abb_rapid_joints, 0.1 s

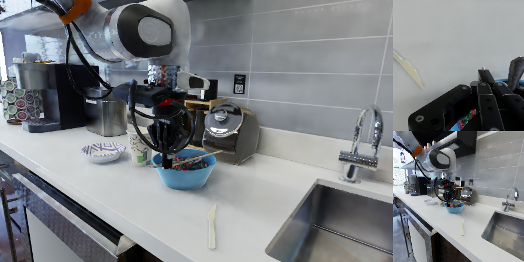R joints -8 -10 -9 -143 -2 133 0, 426 -130 91, -3 0 -100, 28 96 0, 3. Camera -10 -430 294, 86 45 -23, 46 -89 2
MoveAbsJ [-8.1,-10.2,-8.9,-143.1,-2.0,132.7,0.0], vmax, fine, tool0;
g_MoveTo 2.8;

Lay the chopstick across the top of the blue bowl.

MoveAbsJ [-8.0,-9.6,-8.8,-144.6,-1.9,136.1,0.2], vmax, fine, tool0;
g_MoveTo 0.0;
